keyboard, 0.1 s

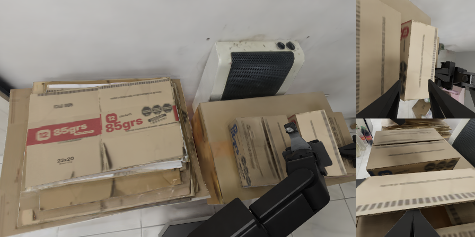R 611 627 167, -87 48 10, 11 -1 99, 0. L 459 555 156, 61 62 50, 66 -74 12, 39. Camera 733, 10 92 39, 99 -11 0

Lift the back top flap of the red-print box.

R> a3 r5
